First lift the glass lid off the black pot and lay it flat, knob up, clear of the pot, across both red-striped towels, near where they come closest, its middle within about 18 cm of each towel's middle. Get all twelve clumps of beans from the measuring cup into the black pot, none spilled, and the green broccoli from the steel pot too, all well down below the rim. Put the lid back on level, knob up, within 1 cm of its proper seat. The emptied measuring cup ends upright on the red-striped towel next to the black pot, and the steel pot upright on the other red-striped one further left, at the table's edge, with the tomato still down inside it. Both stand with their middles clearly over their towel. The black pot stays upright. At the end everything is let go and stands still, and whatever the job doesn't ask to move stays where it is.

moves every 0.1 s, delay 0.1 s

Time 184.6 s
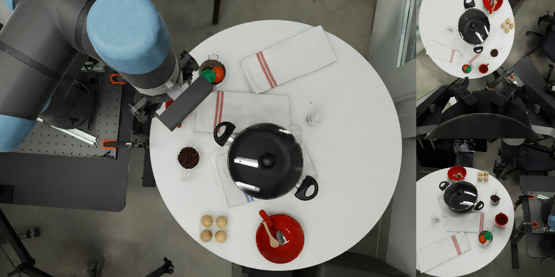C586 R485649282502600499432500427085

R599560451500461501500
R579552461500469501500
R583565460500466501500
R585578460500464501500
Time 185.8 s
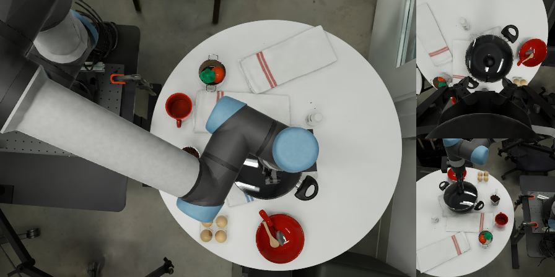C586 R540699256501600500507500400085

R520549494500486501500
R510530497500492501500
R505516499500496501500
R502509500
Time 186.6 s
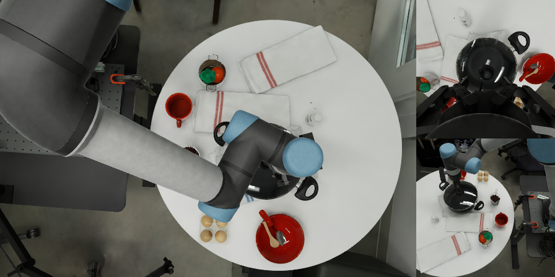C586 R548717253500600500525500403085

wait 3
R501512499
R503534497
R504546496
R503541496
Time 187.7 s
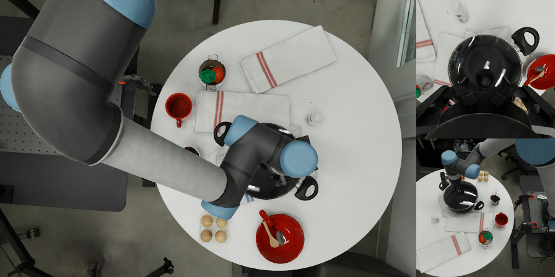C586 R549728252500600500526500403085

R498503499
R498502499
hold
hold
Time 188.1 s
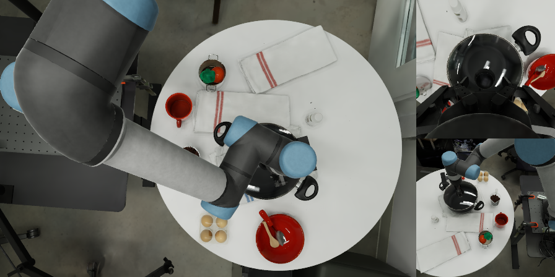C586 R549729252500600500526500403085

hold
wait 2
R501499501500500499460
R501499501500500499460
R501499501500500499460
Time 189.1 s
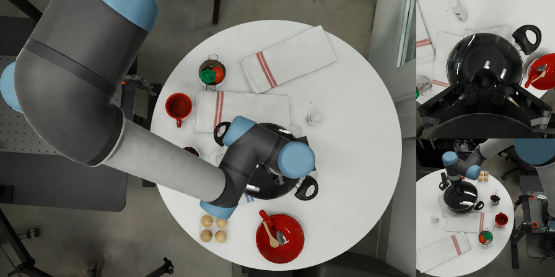C586 R549729252500600500526500403048

R500498500500500500460
R500498500500500500460
R500499500500500500460
R500499500500500500460
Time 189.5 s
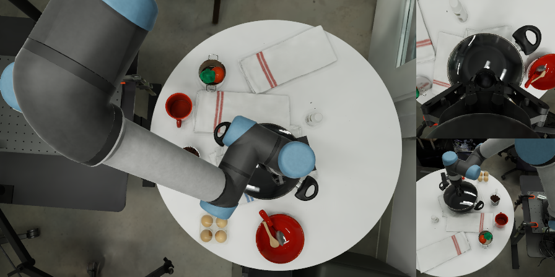C586 R549729252500600500526500403042

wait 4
R501482503
R501465507
R503454519
R504448531
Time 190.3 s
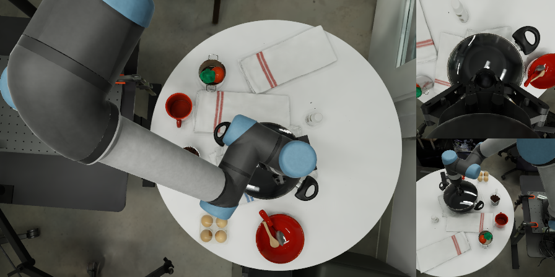C586 R548726252500600500526500403042

R504459528
R503472522
R503484513
R502491507
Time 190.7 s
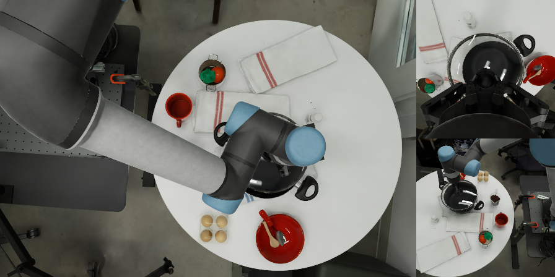C586 R549716259500600500526500403042

R502495503
R502497501
R502498500
hold
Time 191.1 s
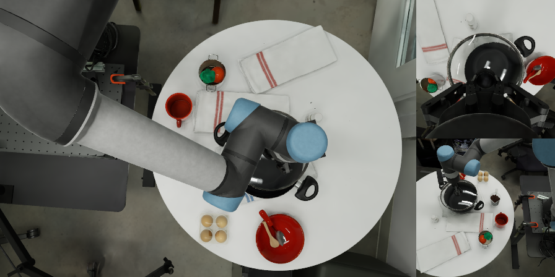C586 R549714260500600500526500403042

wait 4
R504503516
R514510559
R522518614
R520518606
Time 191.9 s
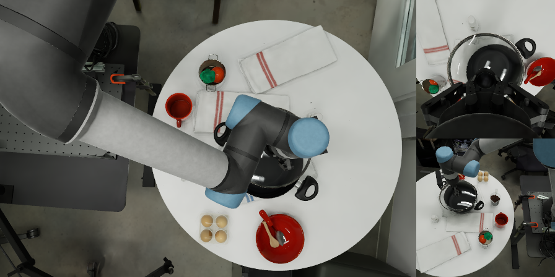C586 R551714265500600500526500403042

R517524641
R510519609
R504521624
R499519609
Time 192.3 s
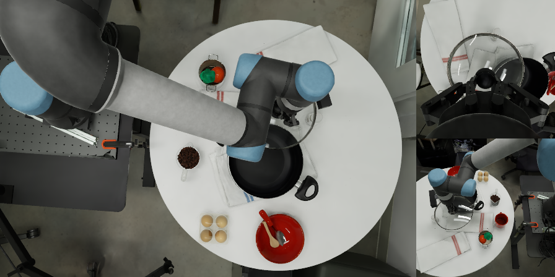C586 R556719294500600500526500403042

R497516583
R496512555
R497508530
R498506515
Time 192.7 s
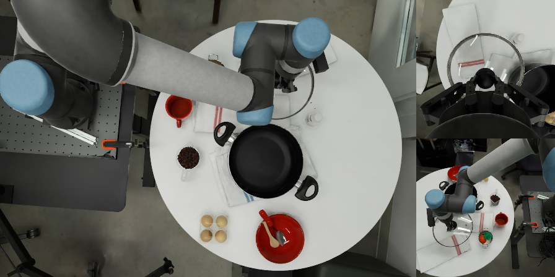C586 R555722316500600500526500403042

R499505507
R499504502
R499503500
R500501498
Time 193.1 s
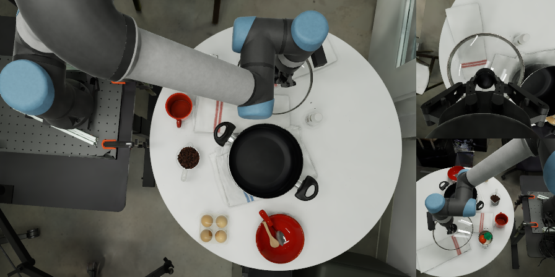C586 R555723319500600500526500403042

R500500497
R500500497
R502518497
R503559498
R501599498
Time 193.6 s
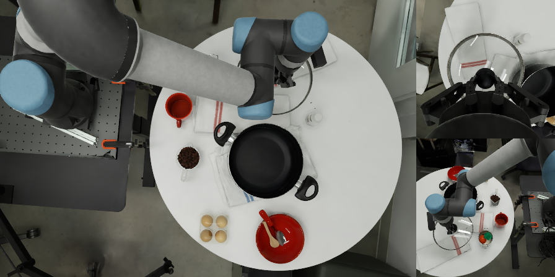C586 R555724319500600500526500403042

R498610499
R496589499
R495560500
R496534500
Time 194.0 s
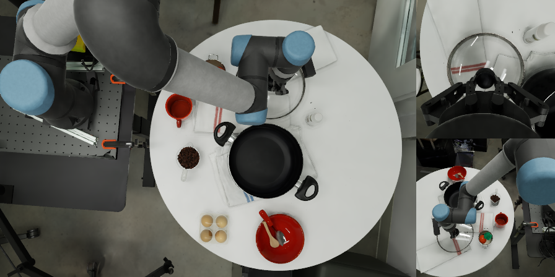C586 R556747318500600500526500403042

R497517500
R498507500
hold
R497499500
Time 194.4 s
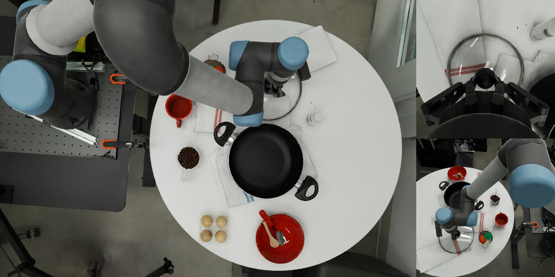C586 R556753318501600500526500403042

R496499500
R496499500
R496499500
R496499500500500502526
R496498500500500502526
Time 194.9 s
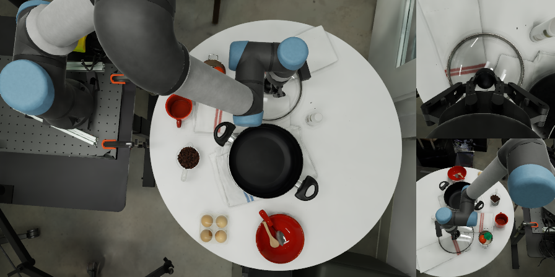C586 R556753318502600500526500403042

R496498500500500502526
R496498500500500502526
R495483500500500502526
R494466500500500502513
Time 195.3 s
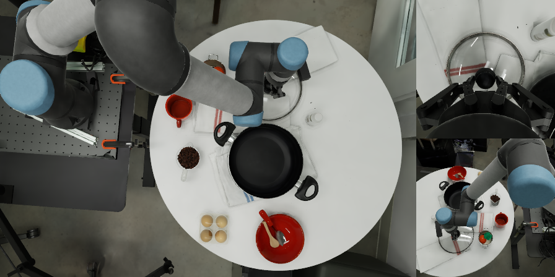C586 R556754318501600500526500403061

R488454502
R483444503
R484453503
R488464502
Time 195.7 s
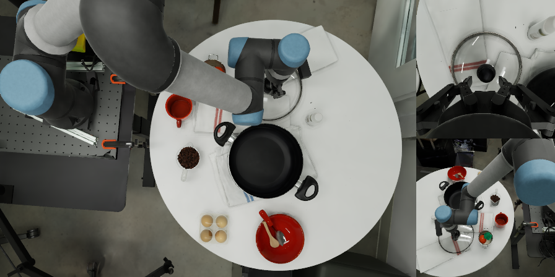C586 R554748318500600500526500403068

R492475502
R496482501
R497486501
R498487501
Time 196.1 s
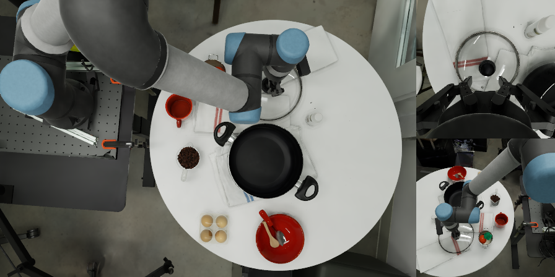C586 R551742319500600500526500403068

R499489501
R499492501
R500496501
hold
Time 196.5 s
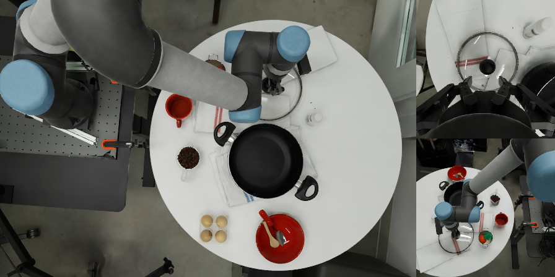C586 R551739319499600500526500403068

hold
R501502500
R501502500
R501502499
R501502499
R501502499
R501502500
hold
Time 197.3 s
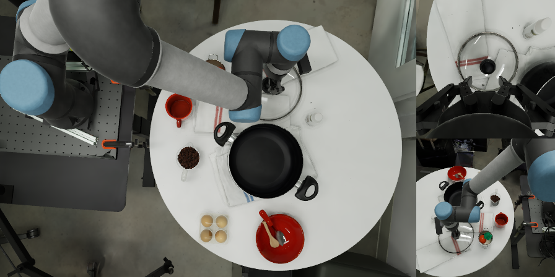C586 R551739319499600500526500403068

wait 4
R494500501500498500500
R478501505500493500500
R455502509500486500500
R430502514500478499500
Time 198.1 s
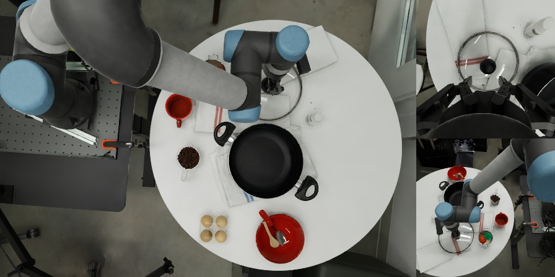C586 R549740319499600500527500404068

R408502518500471499500
R393501520500467499500
R388501519500467500500
R395500517500469500500
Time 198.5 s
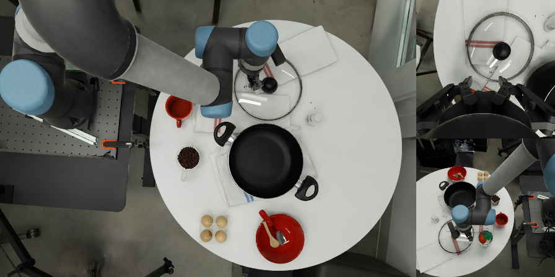C586 R530741323500600500547500412068

R416499513500476500500
R442498508500484500500
R465498505500490500500
R481498503500495500500
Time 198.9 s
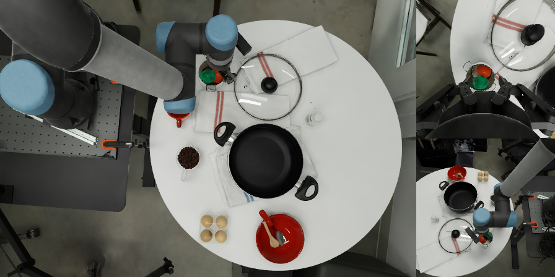C586 R509741326500600500565500424068

R491498502
R495498501
R497498501
R498498500
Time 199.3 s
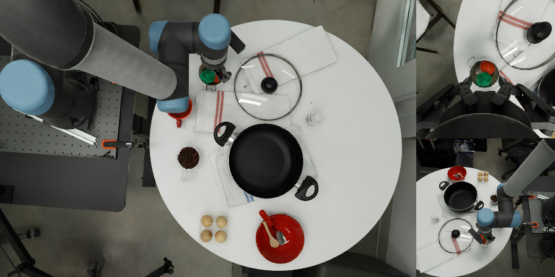C586 R506741326499600500567500426068

hold
hold
hold
hold
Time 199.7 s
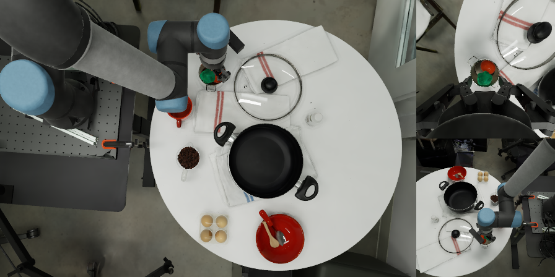C586 R505740327500600500567500426068

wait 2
R501502500500500500487
R500503500500500500487
R500504500500501500487
R500504500
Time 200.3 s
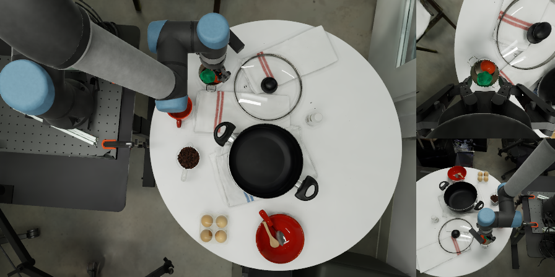C586 R505740327500600500567500426065

R499505500500501500494
R498505500
R498506500
R498506500
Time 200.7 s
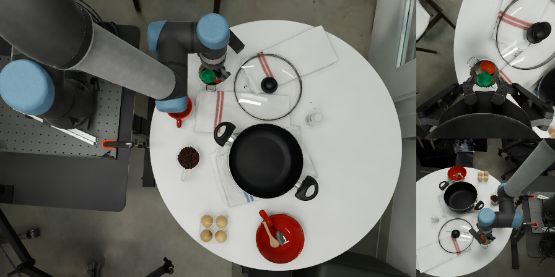C586 R505741327500600500567500426055

R498506499500501500500
R498506499
R497507499500502501500
R497507499
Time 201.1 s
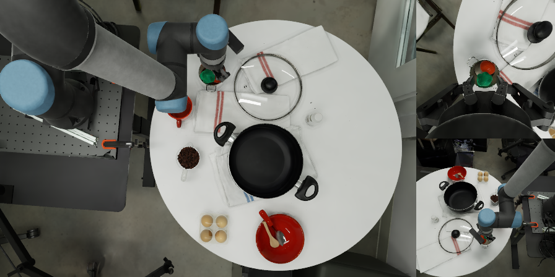C586 R505742326501600500567499425055

R497507500
R497506500
R498506500
R498506499500502500500
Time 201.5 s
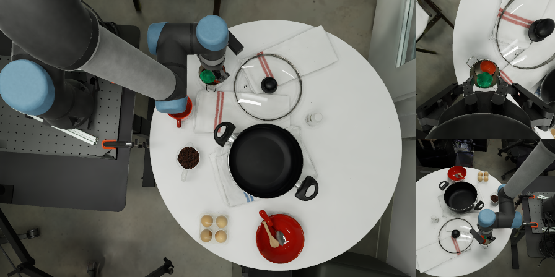C586 R505743326500600500566500425055

R498506499
R497507499
R497507499
R497507499
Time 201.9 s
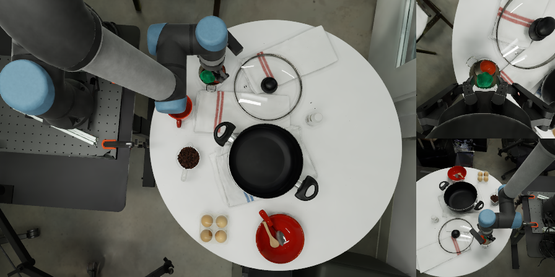C586 R505744326501600500565500424055

R498506500
R498506500
R498506500
R498506500
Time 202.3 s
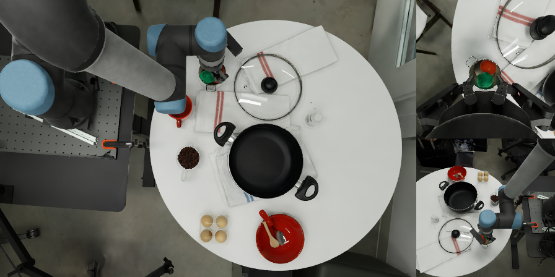C586 R505745326501600500565499424055

R498506500
R498506500
R498506500
R498506500
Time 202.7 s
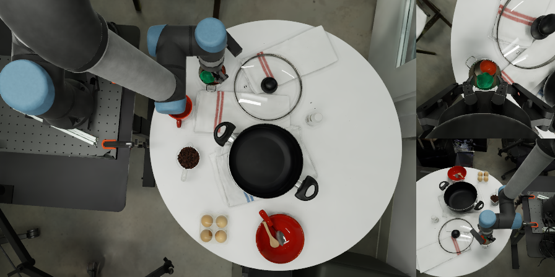C586 R504746326501600500565499424055

R499507500
R499507500
R499507500
R499506500
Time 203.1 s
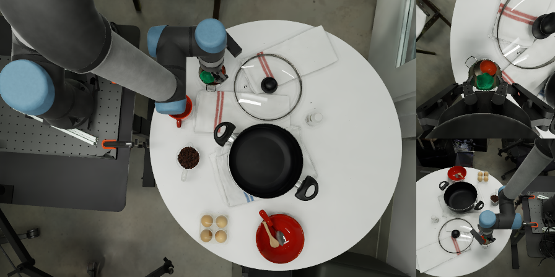C586 R504747326501600500565500424055

R499506500
R499506500
R499506500
R499506500
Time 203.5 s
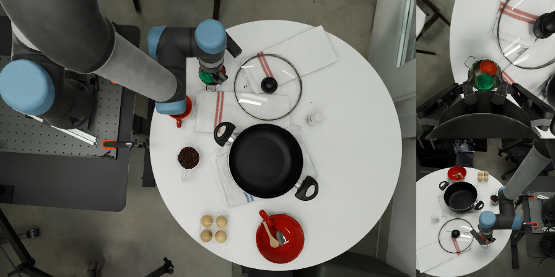C586 R504748326501600500565500424055

R499506500
R499506500
R499506500
R499506500
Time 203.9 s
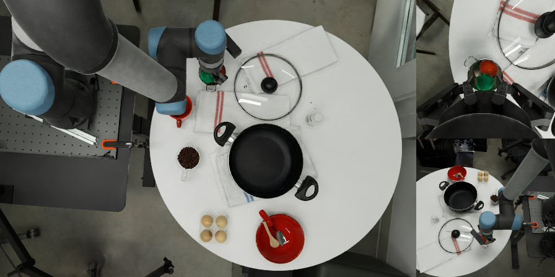C586 R504749326501600500565500424055

R499506500
R499506500
R500505500
R500504500
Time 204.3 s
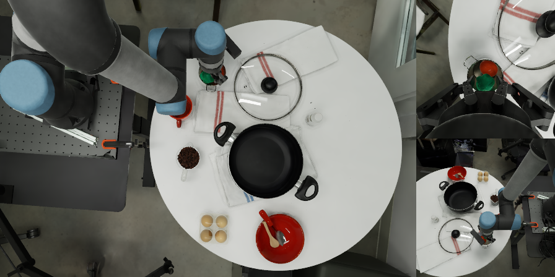C586 R504750326501600500565500424055

R500503500
R500502500
hold
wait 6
R500500500500501500460
